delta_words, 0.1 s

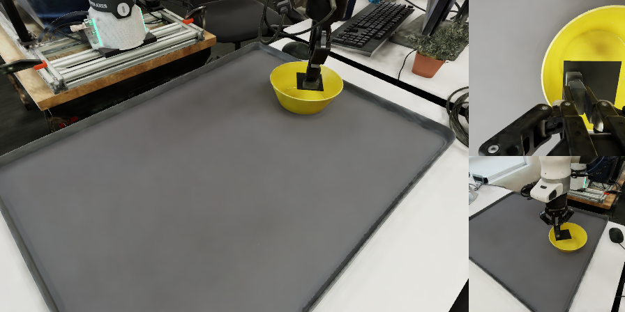R 176 348 609, -1 100 1, 12 -1 99, 15. Camera 475, 1 72 70, 100 -1 0

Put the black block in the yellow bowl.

R left 3 down 1 away 26 tipaway 0 close 15
